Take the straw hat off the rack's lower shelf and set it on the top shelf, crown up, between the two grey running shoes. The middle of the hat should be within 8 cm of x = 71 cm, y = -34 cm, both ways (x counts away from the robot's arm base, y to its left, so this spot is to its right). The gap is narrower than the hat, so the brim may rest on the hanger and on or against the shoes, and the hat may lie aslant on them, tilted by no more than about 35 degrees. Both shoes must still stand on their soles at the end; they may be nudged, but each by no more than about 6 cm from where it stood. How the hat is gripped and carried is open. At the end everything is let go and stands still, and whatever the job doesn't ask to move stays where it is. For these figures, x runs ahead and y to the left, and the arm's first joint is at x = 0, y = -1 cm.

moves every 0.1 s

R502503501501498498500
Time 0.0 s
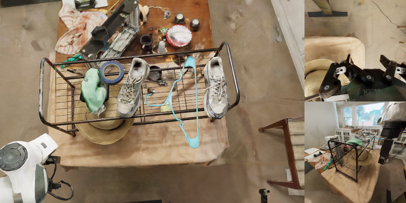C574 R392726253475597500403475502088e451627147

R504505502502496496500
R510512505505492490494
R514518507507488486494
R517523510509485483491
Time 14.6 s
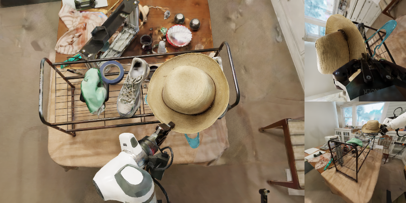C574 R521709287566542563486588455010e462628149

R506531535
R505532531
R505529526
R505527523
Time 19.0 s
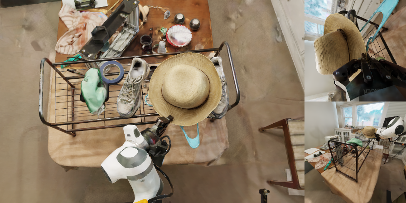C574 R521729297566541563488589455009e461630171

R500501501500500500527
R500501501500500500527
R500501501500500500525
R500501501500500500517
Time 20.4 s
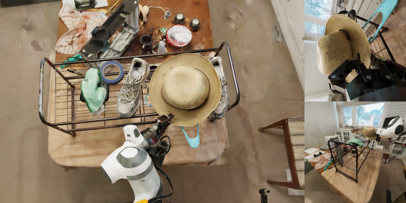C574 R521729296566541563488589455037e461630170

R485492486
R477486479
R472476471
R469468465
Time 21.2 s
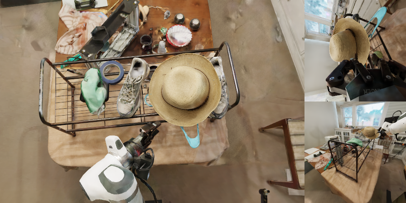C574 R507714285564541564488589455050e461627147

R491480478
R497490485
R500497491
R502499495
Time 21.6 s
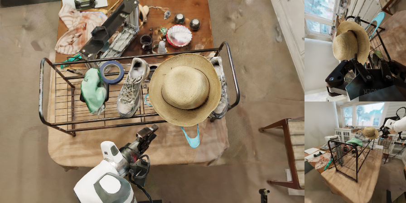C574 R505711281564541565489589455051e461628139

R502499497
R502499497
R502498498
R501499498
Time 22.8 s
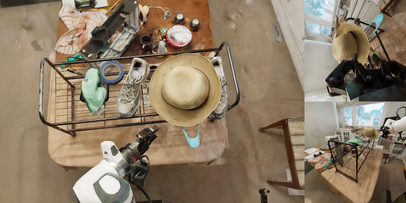C574 R505711280566541563488589455051e460628139

hold
hold
hold
hold
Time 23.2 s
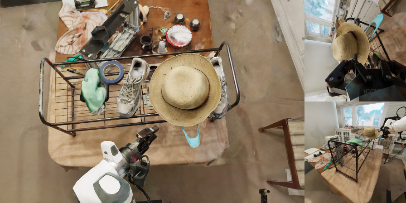C574 R505711280566541563488589455051e460628139

hold
hold
hold
hold
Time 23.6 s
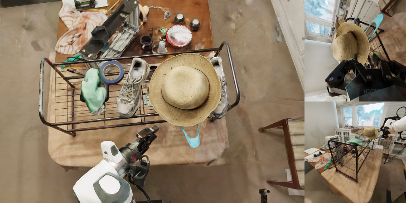C574 R505711280566541563488589455051e460628139

done
